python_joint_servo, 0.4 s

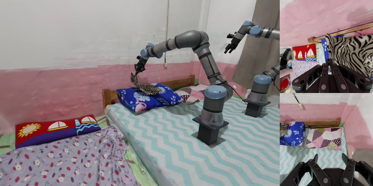R joints -72 -54 -112 -78 81 16, 375 -416 546, 46 -2 -89, -1 -100 1, 87. L joints -78 -122 -74 -55 110 23, 770 469 348, 23 39 -89, -9 -90 -42, 9. Camera -470 1197 612, 81 -50 -31, -53 -85 0
right.servo_j([-1.257, -0.939, -1.959, -1.357, 1.412, 0.277])
right.gripper.move(0.087)
left.servo_j([-1.361, -2.130, -1.289, -0.967, 1.919, 0.395])
left.gripper.move(0.009)

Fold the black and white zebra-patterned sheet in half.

left.servo_j([-1.438, -2.113, -1.312, -0.959, 2.023, 0.340])
left.gripper.move(0.000)
